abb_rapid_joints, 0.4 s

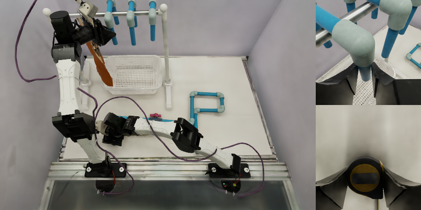R joints 72 148 126 -31 -12 -15, 160 287 19, -2 62 -78, 100 2 -1, 55. L joints 9 103 122 -29 55 7, 475 245 458, 69 -72 -10, -72 -70 2, 21. Camera -164 49 967, 49 0 -87, 0 -100 0
T_ROB_R: MoveAbsJ [72.3,148.1,126.3,-30.9,-11.7,-14.9], vmax, fine, tool0;
T_ROB_R: g_MoveTo 54.6;
T_ROB_L: MoveAbsJ [9.1,102.6,122.3,-29.1,55.0,6.7], vmax, fine, tool0;
T_ROB_L: g_MoveTo 20.8;

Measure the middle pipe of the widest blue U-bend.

T_ROB_R: MoveAbsJ [72.1,144.6,126.8,-34.8,-11.9,-15.1], vmax, fine, tool0;
T_ROB_R: g_MoveTo 29.8;
T_ROB_L: MoveAbsJ [9.1,103.0,126.7,-28.8,55.0,6.3], vmax, fine, tool0;
T_ROB_L: g_MoveTo 0.0;
